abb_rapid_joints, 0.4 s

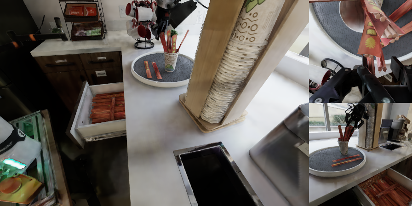R joints -19 23 16 -85 27 119 -120, 736 24 234, 26 48 -84, -92 -12 -36, 39. Camera 282 -508 416, 46 57 -68, 79 -62 1
MoveAbsJ [-19.2,22.9,15.6,-85.4,27.2,119.2,-120.0], vmax, fine, tool0;
g_MoveTo 39.1;

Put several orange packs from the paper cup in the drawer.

MoveAbsJ [-18.9,23.5,15.7,-85.9,27.3,121.8,-120.0], vmax, fine, tool0;
g_MoveTo 38.7;
